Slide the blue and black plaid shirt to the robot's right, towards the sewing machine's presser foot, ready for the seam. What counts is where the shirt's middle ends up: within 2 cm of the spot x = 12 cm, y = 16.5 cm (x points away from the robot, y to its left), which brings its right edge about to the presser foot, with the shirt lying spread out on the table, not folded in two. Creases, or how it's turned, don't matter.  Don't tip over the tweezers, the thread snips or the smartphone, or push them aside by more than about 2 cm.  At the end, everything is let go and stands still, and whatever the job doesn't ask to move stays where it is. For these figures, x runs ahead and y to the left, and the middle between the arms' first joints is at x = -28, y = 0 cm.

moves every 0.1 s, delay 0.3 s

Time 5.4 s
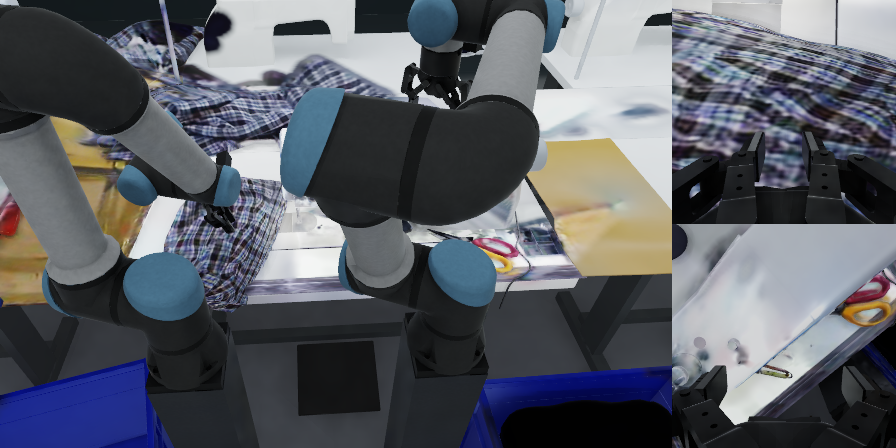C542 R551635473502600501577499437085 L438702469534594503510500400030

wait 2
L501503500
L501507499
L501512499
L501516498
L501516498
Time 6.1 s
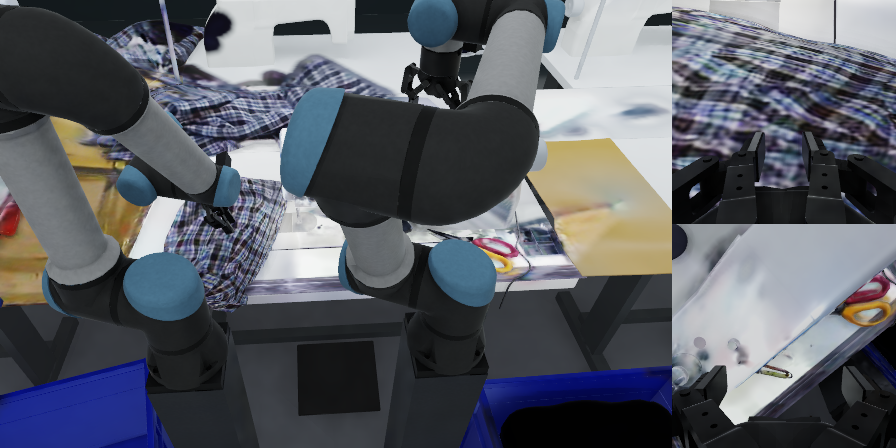C542 R551635473502600501577499437085 L437702469534594503510500400030

L501515498
L500512498
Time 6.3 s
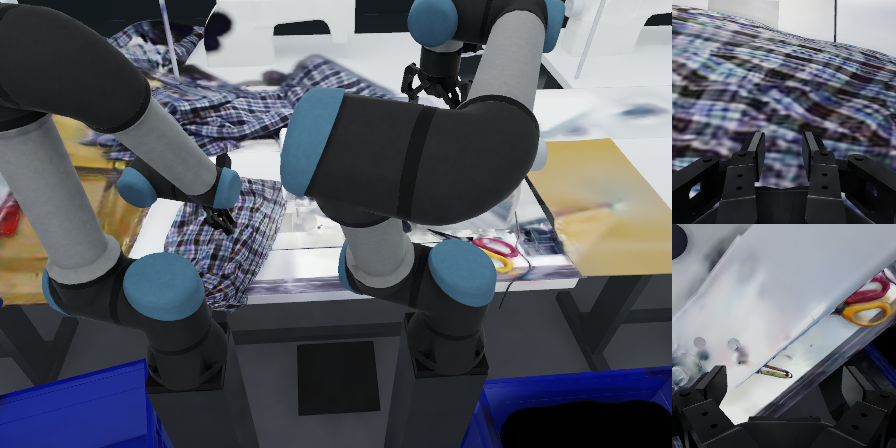C542 R551635473502600501577499437085 L437704469534594503510500400030

L500510499
L503507502
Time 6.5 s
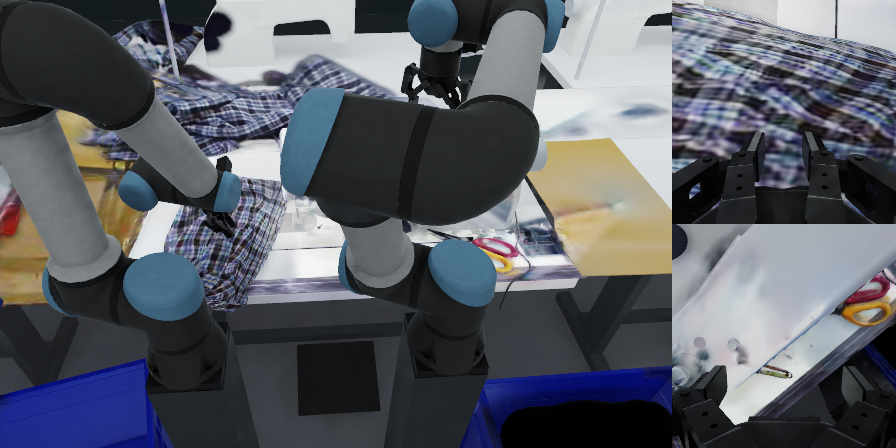C542 R551635473502600501577499437085 L438706468534594503510500400030

L505505505500499500500
L508504509499498500500
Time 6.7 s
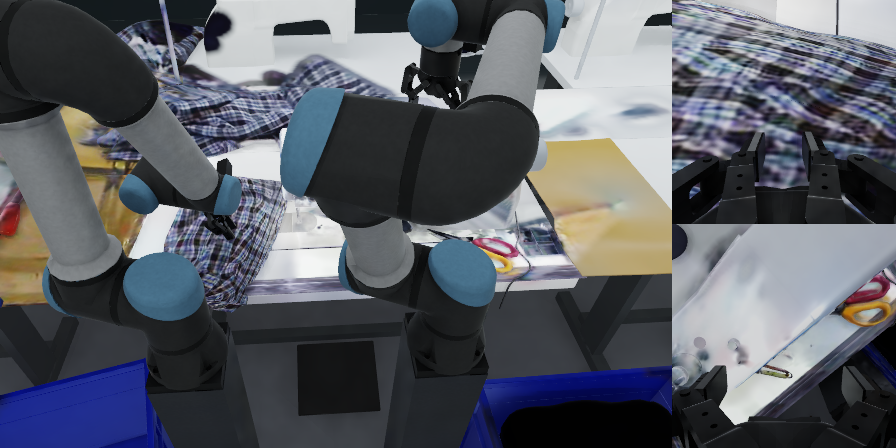C542 R551635473502600501577499437085 L438707468534594503510500400030

L511503513499497500500
L513502515499496500500
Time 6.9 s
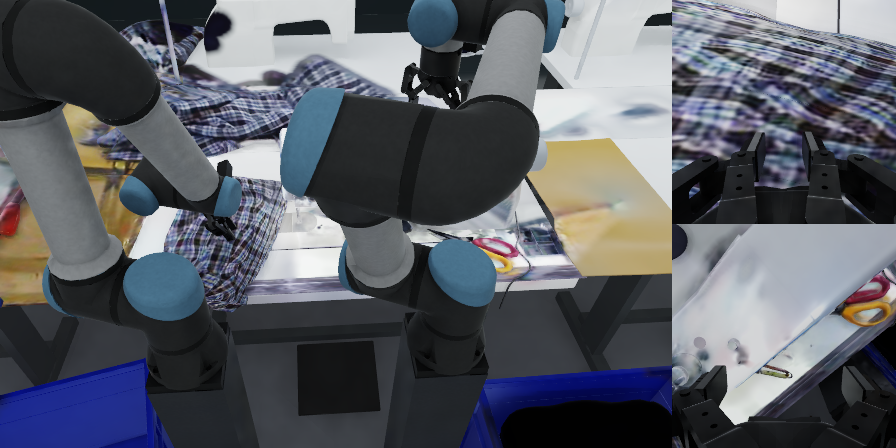C542 R551635473502600501577499437085 L438707469534594504510500400030

L515501517500495500500
L515501518500495500500
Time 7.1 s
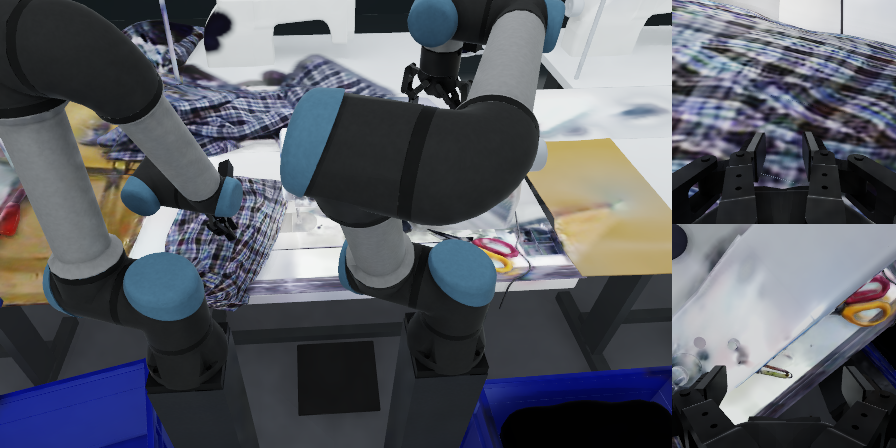C542 R551635473502600501577499437085 L439708470534594504511500401030

L516501519500495500500
L515501519500495501500
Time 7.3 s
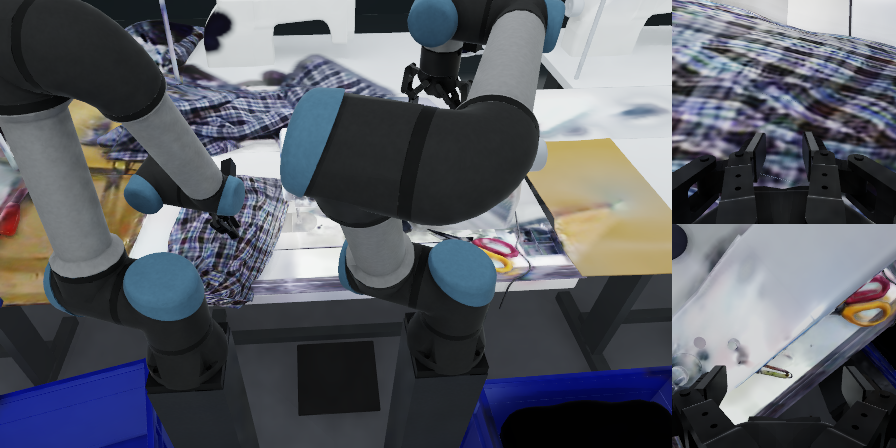C542 R551635473502600501577499437085 L440708472534594504513500401030

L515501519500495501500
L515501519500495501500
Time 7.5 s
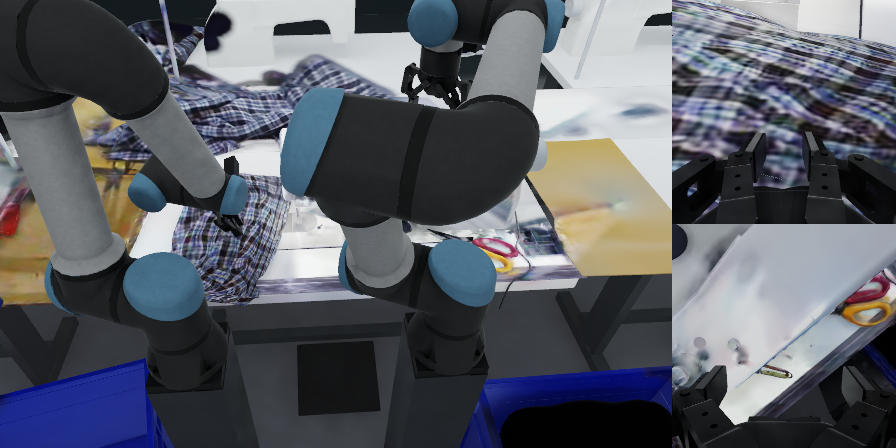C542 R551635473502600501577499437085 L442707474534594505515500401030

L515501520500495500500
L515501519500496500500
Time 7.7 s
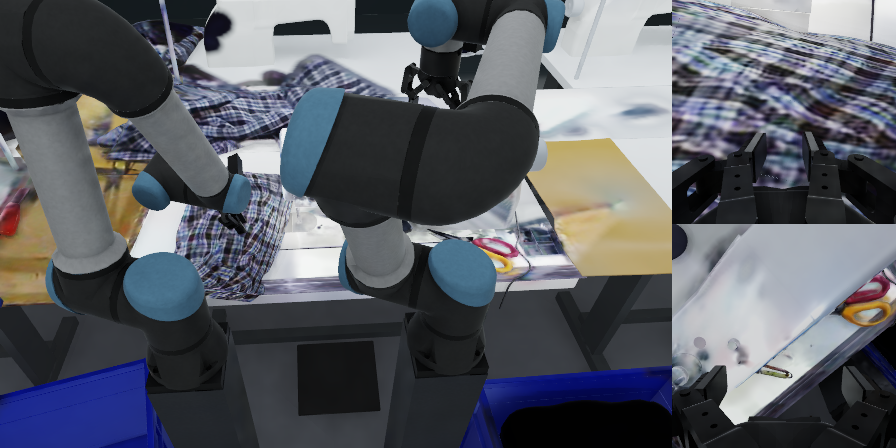C542 R551635473502600501577499437085 L444707476534594506517500401030

L515502519500496500500
L515502520500496500500
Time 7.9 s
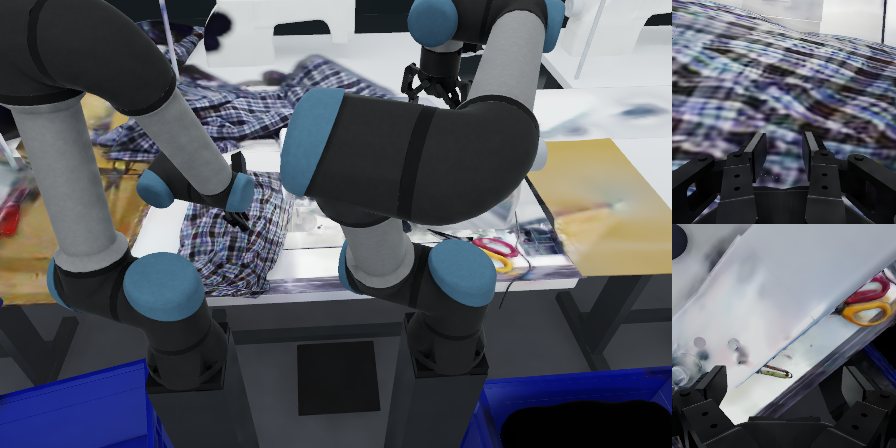C542 R551635473502600501577499437085 L446707478534594506519500402030

L515502519500495500500
L514502518500496501500
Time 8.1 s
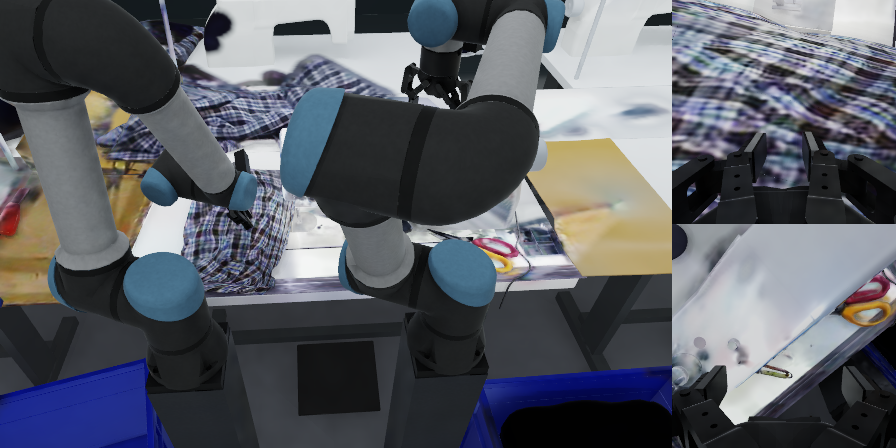C542 R551635473502600501577499437085 L447707480534594507521500402030

L513502516500496501500
L509493511
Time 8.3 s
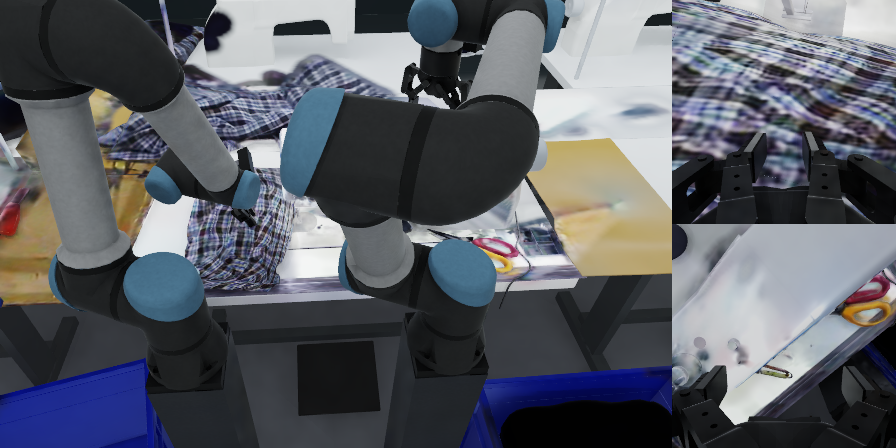C542 R551635473502600501577499437085 L449707482534594508522500403030

L506484508
L502467504500499500522
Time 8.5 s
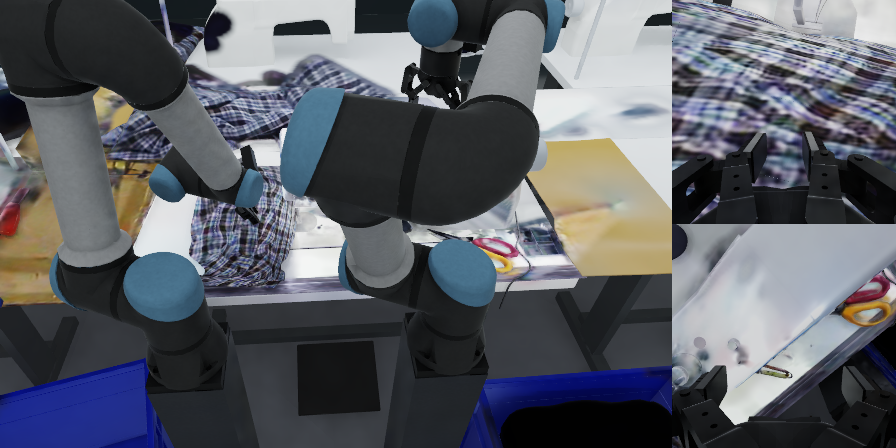C542 R551635473502600501577499437085 L451707485534594508524500403030

L499453503500500500522
L493440502500500500540
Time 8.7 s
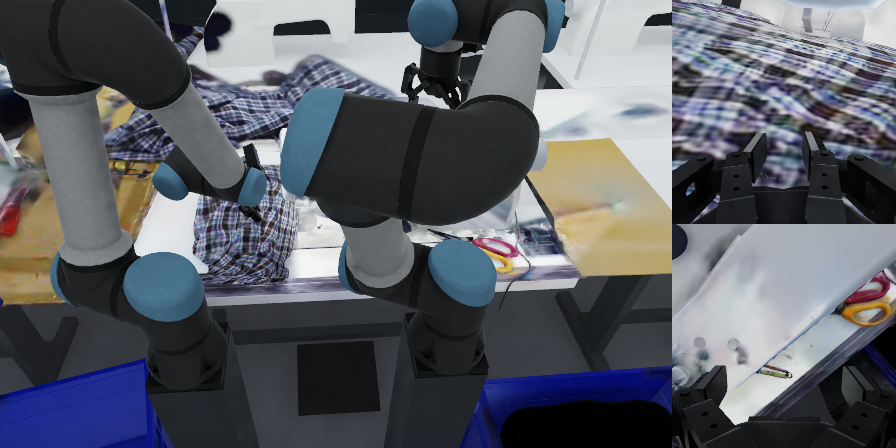C542 R551635473502600501577499437085 L452707486533594509525500403030

L488432501500500500540
L484433500500500500540
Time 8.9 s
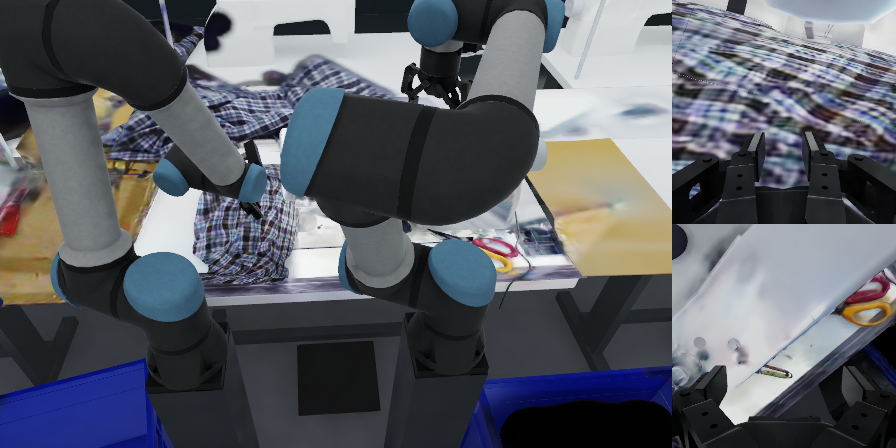C542 R551635473502600501577499437085 L452703486533594508526500403030

L482435500500500500533
L484447500500500500524
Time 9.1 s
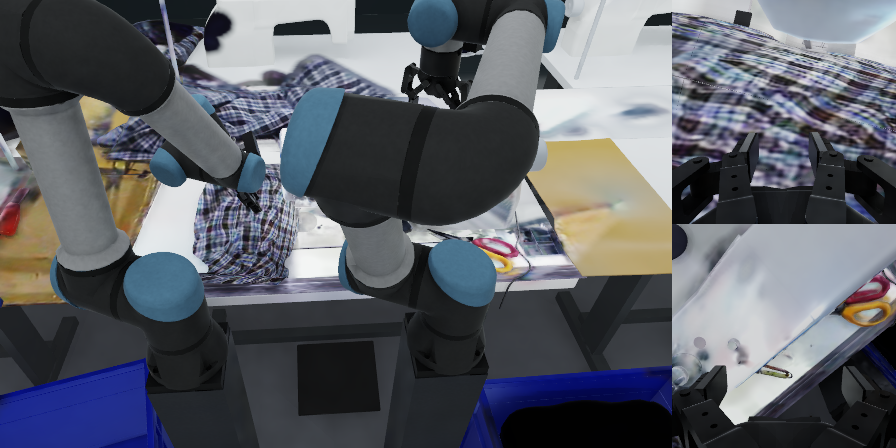C542 R551635473502600501577499437085 L451696486533594508526499403052

L486458500500500500515
L491472500501500500509
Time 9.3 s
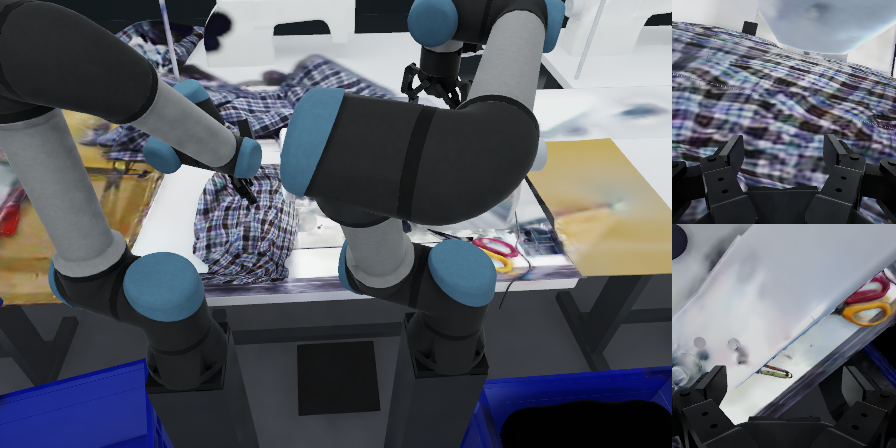C542 R551635473502600501577499437085 L449688486533594508526499403070

L494483500
L497491501
